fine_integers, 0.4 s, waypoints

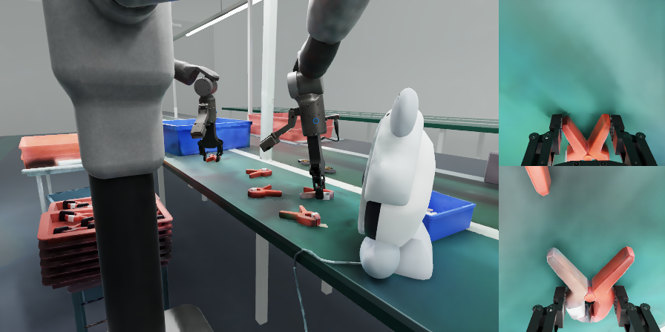R 410 -172 16, 11 -13 -99, 76 65 0, 42. L 342 328 17, 10 10 -99, -75 67 0, 43. Camera -93 -682 242, 50 84 -23, 86 -51 0
41045,-17167,1631,12567,27061,-1094,4172,34231,32845,1661,-12297,27478,861,4311

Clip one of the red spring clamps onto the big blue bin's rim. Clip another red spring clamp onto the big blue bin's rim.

40984,-17164,1627,12449,27070,-1088,0,34057,32946,1465,-12324,27494,784,0
